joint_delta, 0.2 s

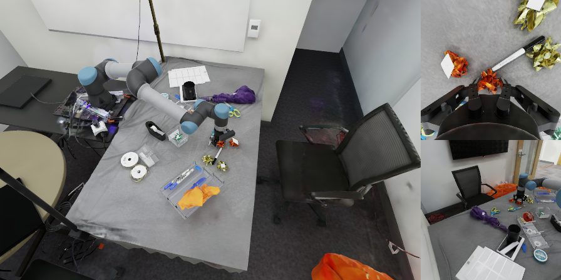R joints -199 -19 32 -103 -90 28, 877 -164 21, -1 0 -100, -73 -68 0, 48. Camera 978 -942 1078, -12 59 -80, 98 21 0

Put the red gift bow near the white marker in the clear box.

R500500495505500500460
